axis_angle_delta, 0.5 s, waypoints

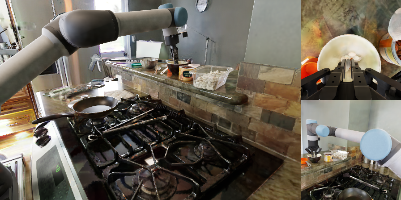R 867 203 229, 18 -13 -98, -57 -82 1, 10. Camera 172 -536 392, 53 77 -35, 82 -57 -1

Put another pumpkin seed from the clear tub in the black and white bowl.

position: 0.0 0.0 0.1; gripper: 2.0
